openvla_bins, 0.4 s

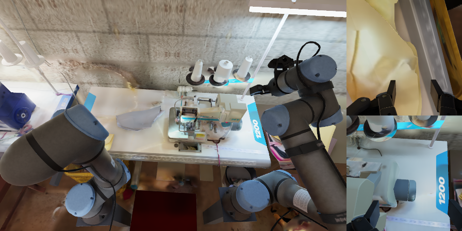R 385 -95 795, -4 10 99, 100 -2 4, 87. L -512 176 1072, -3 56 83, -34 77 -54, 48. Camera 1018, 3 -56 -82

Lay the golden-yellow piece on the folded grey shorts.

128 128 128 128 128 128 254 129 125 126 128 128 129 0
